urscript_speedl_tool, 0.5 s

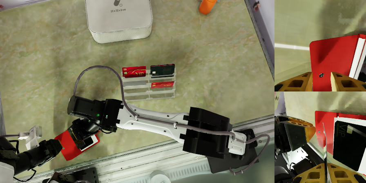R -205 723 -30, -60 69 -41, 58 73 36, 1. L -303 784 -81, 37 90 22, 76 -43 49, 22. Camera 808, 0 99 17, 100 0 0

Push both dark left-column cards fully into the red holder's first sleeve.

speedl(in_tool([-0.003, 0.012, -0.002, 0.00, 0.02, 0.02]), a=5) # right
rq_move(255) # right
speedl(in_tool([0.034, 0.018, 0.005, -0.11, 0.00, 0.01]), a=5) # left
rq_move(195) # left
